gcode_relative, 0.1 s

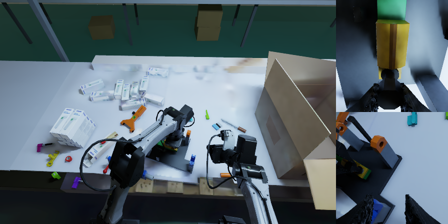R 303 -180 185, 67 42 -61, 26 -90 -34, 34. L 361 -19 104, 8 -1 -100, 95 -30 8, 23. Camera -53 -8 872, 62 3 -78, 4 -100 -1

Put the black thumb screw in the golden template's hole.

T1 G91 G1 X0.0 Y0.0 Z0.0 A0.0 B0.0 C0.0 S32.8
T2 G91 G1 X0.0 Y0.5 Z0.1 A-0.2 B-0.4 C0.0 S0.0
